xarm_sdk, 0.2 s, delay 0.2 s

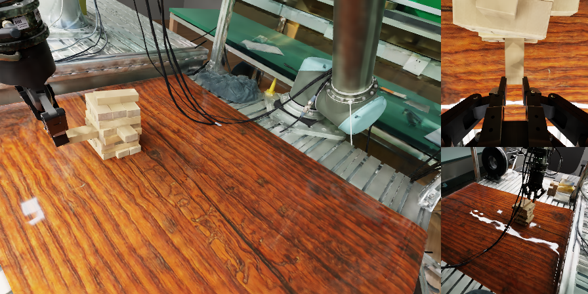R 652 -156 69, -17 1 -99, 3 100 0, 24. Camera 757 244 371, -66 -45 -60, -67 71 21
arm.set_servo_cartesian([652.1, -155.6, 68.5, -180.0, -9.5, 178.1])
arm.set_gripper_position(233)

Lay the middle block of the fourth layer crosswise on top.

arm.set_servo_cartesian([650.6, -155.7, 77.8, -180.0, 0.1, 178.1])
arm.set_gripper_position(226)
